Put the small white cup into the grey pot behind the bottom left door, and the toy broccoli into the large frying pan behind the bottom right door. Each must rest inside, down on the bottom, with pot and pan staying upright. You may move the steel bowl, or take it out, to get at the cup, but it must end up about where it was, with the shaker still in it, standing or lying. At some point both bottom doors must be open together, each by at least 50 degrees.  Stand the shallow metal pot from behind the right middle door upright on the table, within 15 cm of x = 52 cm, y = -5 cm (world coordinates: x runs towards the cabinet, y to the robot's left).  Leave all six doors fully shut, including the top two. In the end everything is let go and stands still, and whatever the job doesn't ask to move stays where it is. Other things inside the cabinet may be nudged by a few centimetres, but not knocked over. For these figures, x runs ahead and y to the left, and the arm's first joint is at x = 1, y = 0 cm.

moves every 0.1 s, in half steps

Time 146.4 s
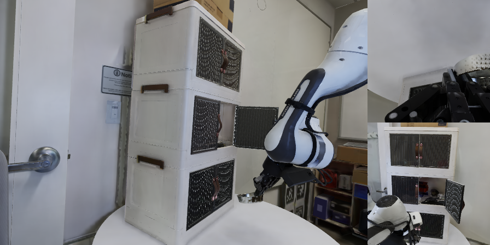C501 R575567441480589541414504449008e620429356

R484580484501506502491
R480586486502506503491
R481596491503506505491
R483600494506506506491
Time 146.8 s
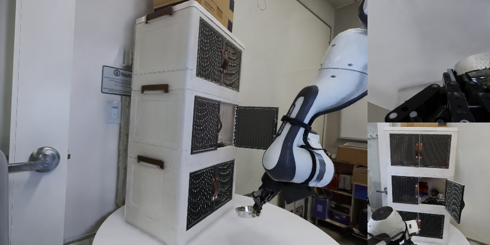C501 R574579438480588543414505449008e617437362

R487588501506506506491e476580546
R489580504506504506491e481576543
R491568508504504507491
R494558510506504506491
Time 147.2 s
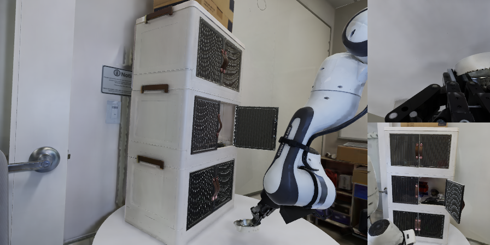C501 R573591437479587545413505450008e615448368

R494548510506504506491
R496540509504502507491
R495528508503502505491
R497522506e493524509
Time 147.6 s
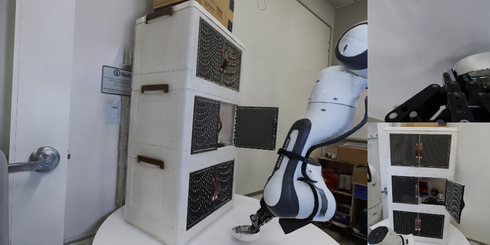C501 R573596437479586547413506450008e614454371

R497518506
R497516506
R498518504
R495520503
